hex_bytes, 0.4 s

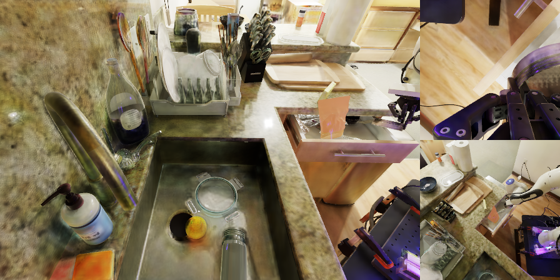R 756 477 612, 15 96 -22, -61 27 75, 7. Camera 494, 1 68 73, 100 -2 0

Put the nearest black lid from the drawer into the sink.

8047FB7FB805806808FF9
